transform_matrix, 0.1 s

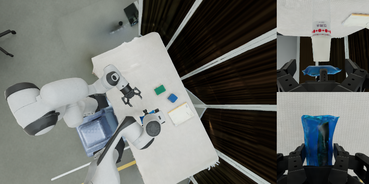R 450 -20 269, 1 -1 -100, 6 -100 1, 46. L 413 111 229, 25 -91 -34, 97 26 0, 85. Camera 443 136 1147, 2 4 -100, 92 -40 0
right matrix: 0.998 0.061 0.006 0.450 0.061 -0.998 -0.008 -0.020 0.006 0.008 -1.000 0.269; gripper: 0.046
left matrix: -0.088 0.965 0.245 0.413 0.332 0.261 -0.907 0.111 -0.939 0.001 -0.343 0.229; gripper: 0.085

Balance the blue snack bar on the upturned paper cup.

right matrix: 0.998 0.059 0.002 0.451 0.059 -0.998 -0.002 -0.020 0.001 0.002 -1.000 0.267; gripper: 0.036
left matrix: -0.089 0.965 0.247 0.413 0.332 0.262 -0.906 0.111 -0.939 0.001 -0.344 0.230
